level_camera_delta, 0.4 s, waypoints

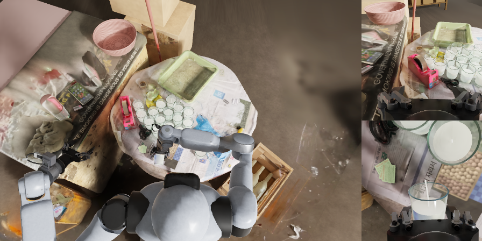R -105 1299 369, -19 98 -11, 98 19 -2, 63. L -431 1035 362, 33 58 75, 91 1 -41, 90. Camera 1347, 2 91 42, 100 -2 0

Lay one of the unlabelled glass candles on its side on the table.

R492503498499501499487
